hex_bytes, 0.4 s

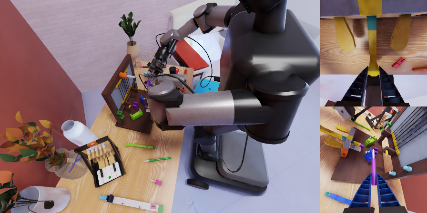R -85 670 677, -46 53 -71, -84 -51 17, 12. L 82 736 459, 11 99 -3, 25 0 97, 28. Camera 796, -1 83 56, 100 1 0

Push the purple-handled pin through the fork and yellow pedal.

6CD93B7626BA77F6B4FFF800800800800800800FFF
